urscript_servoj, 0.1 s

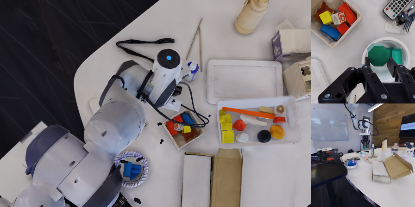R joints 1 41 10 -105 -13 140 -16, 608 111 173, -8 -5 -100, -57 82 1, 39. Camera 404 -88 1428, 12 14 -98, 76 -64 0
servoj([0.0195, 0.7236, 0.1719, -1.8329, -0.2301, 2.4443, -0.2829])
rq_move(143)

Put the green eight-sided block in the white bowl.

servoj([0.1191, 0.9140, 0.1515, -1.5962, -0.2361, 2.3864, -0.1857])
rq_move(255)
